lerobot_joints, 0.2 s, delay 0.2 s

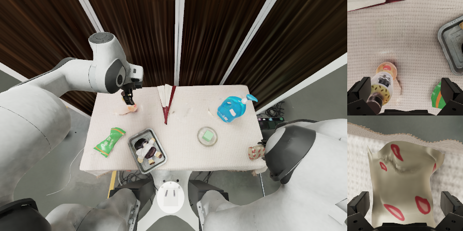R joints 0 23 -44 -145 72 152 -77, 297 -575 33, 24 6 -97, -94 -22 -24, 85. L joints -10 0 4 -123 0 122 36, 531 196 273, 0 0 -100, -100 -6 0, 85. Camera 182 -19 861, 38 0 -92, 2 -100 1
{"right_j1.pos": 0.0, "right_j2.pos": 22.6, "right_j3.pos": -43.9, "right_j4.pos": -145.2, "right_j5.pos": 72.3, "right_j6.pos": 151.6, "right_j7.pos": -76.8, "right_grip.pos": 100, "left_j1.pos": -10.2, "left_j2.pos": -0.4, "left_j3.pos": 4.5, "left_j4.pos": -123.1, "left_j5.pos": 0.3, "left_j6.pos": 122.3, "left_j7.pos": 35.5, "left_grip.pos": 100}

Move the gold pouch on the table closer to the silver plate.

{"right_j1.pos": 0.0, "right_j2.pos": 22.5, "right_j3.pos": -43.7, "right_j4.pos": -145.3, "right_j5.pos": 72.5, "right_j6.pos": 152.0, "right_j7.pos": -77.2, "right_grip.pos": 33, "left_j1.pos": -10.2, "left_j2.pos": -0.4, "left_j3.pos": 4.5, "left_j4.pos": -123.1, "left_j5.pos": 0.3, "left_j6.pos": 122.3, "left_j7.pos": 35.5, "left_grip.pos": 100}
